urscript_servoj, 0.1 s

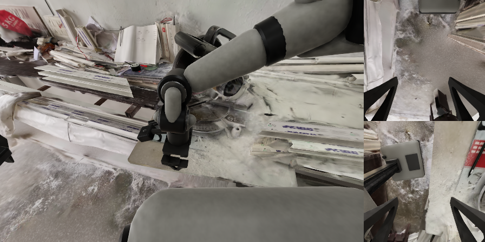R joints -100 10 -93 -109 106 60 12, 289 71 86, 0 0 -100, 99 -16 0, 88. L joints -124 119 -109 -102 -5 -23 -89, 183 480 172, 0 0 -100, -100 1 0, 87. Torso joints 640. Base. Camera 63 61 468, 70 0 -72, -1 -100 -1
servoj([-1.7528, 0.1821, -1.6236, -1.9020, 1.8498, 1.0435, 0.2113]) # right
rq_move(7) # right
servoj([-2.1629, 2.0771, -1.9108, -1.7833, -0.0808, -0.3981, -1.5526]) # left
rq_move(9) # left
set_torso([0.640])
set_base([0.000, 0.000, 0.0000])

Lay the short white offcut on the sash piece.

servoj([-1.7555, 0.2050, -1.6250, -1.9229, 1.8409, 1.0409, 0.2113]) # right
rq_move(6) # right
rq_move(7) # left
set_base([0.000, 0.000, 0.0009])
